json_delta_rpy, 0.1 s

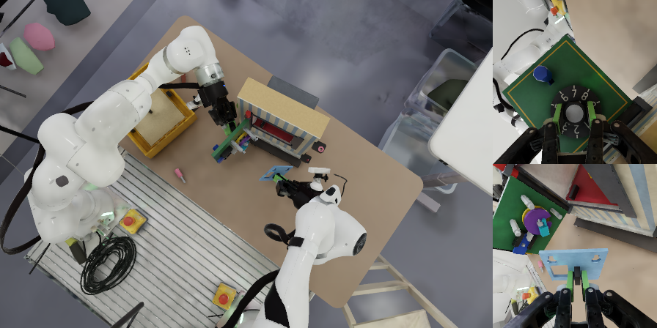R 502 -138 185, 12 77 -63, 52 -59 -62, 9. L 539 90 190, -50 -81 -31, 61 -7 -79, 33. Camera 361 -111 1267, 11 8 -99, 59 -81 0

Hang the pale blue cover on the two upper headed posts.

{"right": {"position": {"x": 0.6, "y": 6.0, "z": 1.5}, "rotation": {"roll": 0.2, "pitch": -3.1, "yaw": 2.7}, "grip": 0.00}, "left": {"grip": 0.00}}
